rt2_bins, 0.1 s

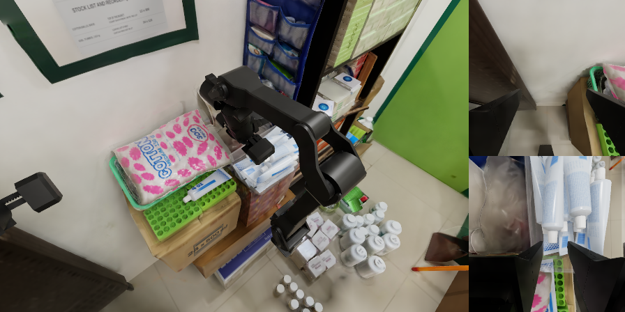R 241 -285 165, 3 -31 -95, -100 6 -5, 32. L 351 227 264, 74 -1 -67, -1 -100 2, 86. Camera -65 10 663, 48 -38 -79, -63 -78 0

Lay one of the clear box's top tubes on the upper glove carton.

0 129 127 124 128 132 128 161 128 128 128 128 128 128 0
